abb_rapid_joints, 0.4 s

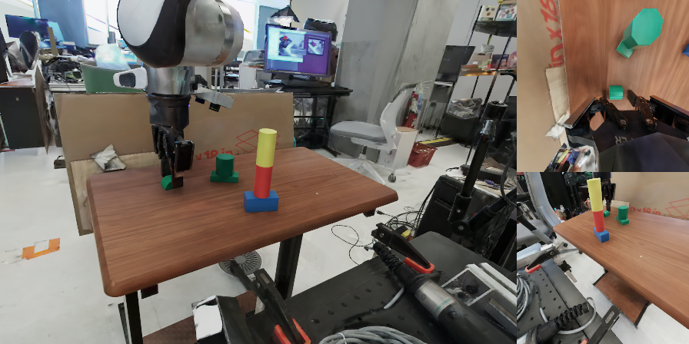R joints 0 44 17 -98 -18 139 -70, 640 186 20, -1 1 -100, -99 -12 1, 48. Camera 116 310 274, 78 -49 -40, -50 -86 9
MoveAbsJ [-0.1,43.6,17.5,-98.3,-18.3,139.1,-70.4], vmax, fine, tool0;
g_MoveTo 48.4;

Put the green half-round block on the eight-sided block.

MoveAbsJ [1.0,44.1,16.5,-97.6,-18.7,139.2,-70.0], vmax, fine, tool0;
